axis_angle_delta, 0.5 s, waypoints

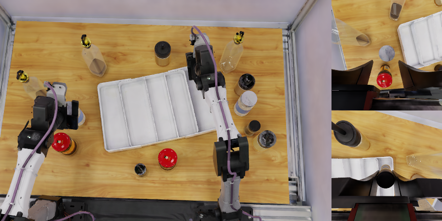R 525 -194 124, 62 14 -77, 21 -98 0, 40. L 327 269 177, 65 -7 -76, -10 -99 0, 83. Camera 17 -92 1465, 25 1 -97, 3 -100 0

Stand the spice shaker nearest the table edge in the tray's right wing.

right position: -0.5 0.4 -5.4; rotation: -0.28 0.78 0.55 0.8; gripper: 2.6
left position: 2.4 -0.6 -6.5; rotation: -0.31 0.92 0.25 1.3; gripper: 8.2
